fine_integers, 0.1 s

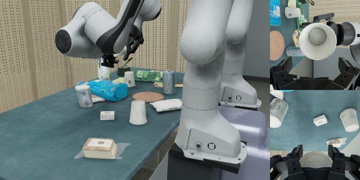R 426 52 231, -5 69 -72, -100 -7 0, 47. L 386 129 274, 7 -98 -20, 2 -20 98, 85. Camera -196 990 428, 48 -83 -30, -86 -50 0
42563,5248,23130,-18437,17114,7469,4728,38560,12938,27433,17720,712,469,8494

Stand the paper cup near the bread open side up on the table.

42388,5126,23055,-18427,17162,7465,4716,38575,12942,27447,17747,684,484,8496
